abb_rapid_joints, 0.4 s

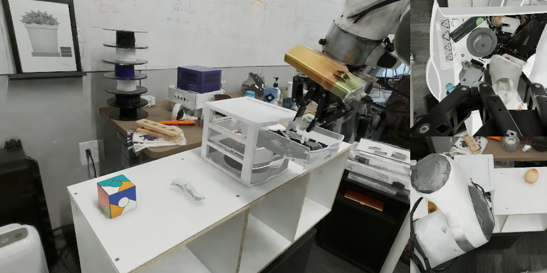R joints 1 -2 -1 -141 -27 157 111, 558 -3 183, 35 -15 -93, 94 6 34, 35. Camera 267 532 366, 71 -59 -39, -61 -79 7
MoveAbsJ [1.4,-2.3,-1.0,-140.6,-26.8,156.8,111.0], vmax, fine, tool0;
g_MoveTo 35.0;

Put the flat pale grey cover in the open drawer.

MoveAbsJ [1.4,-1.2,-1.0,-140.1,-27.1,157.3,111.6], vmax, fine, tool0;
g_MoveTo 0.0;
